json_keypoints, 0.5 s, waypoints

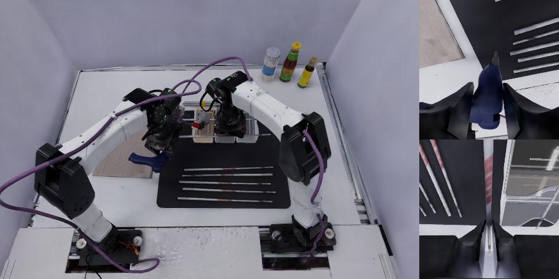R 321 -127 117, -1 -1 -100, 100 -4 -1, 6. L 252 125 135, 8 -4 -100, -32 -95 1, 36. Camera -98 -26 857, 48 0 -88, -4 -100 -2
{"right": {"points": [322.8, -125.8, 237.4, 308.0, -126.2, 117.6, 333.9, -127.4, 117.2]}, "left": {"points": [241.8, 129.8, 254.2, 242.9, 98.2, 135.1, 260.6, 151.2, 134.3]}}

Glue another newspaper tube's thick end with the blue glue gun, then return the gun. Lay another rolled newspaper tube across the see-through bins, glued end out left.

{"right": {"points": [359.2, -132.0, 238.7, 348.8, -128.6, 118.6, 372.3, -129.6, 118.8]}, "left": {"points": [282.3, 265.9, 200.4, 284.8, 231.4, 85.0, 301.8, 241.9, 84.0]}}
